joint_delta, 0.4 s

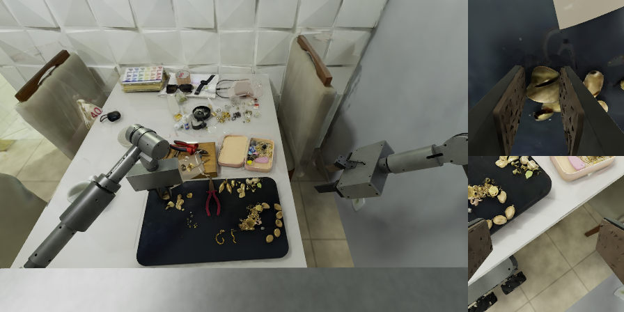R joints 93 -87 -78 -118 51 89 -34, 439 -266 170, 33 47 -82, 82 -57 0, 78. L joints 63 115 -77 -88 -5 107 -48, 467 244 29, -1 0 -100, 20 -98 -1, 23. Torso joints 264. Base. Head 0 51. Camera 85 1 720, 62 0 -78, 0 -100 -1

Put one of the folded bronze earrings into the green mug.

L494456450391464611533494
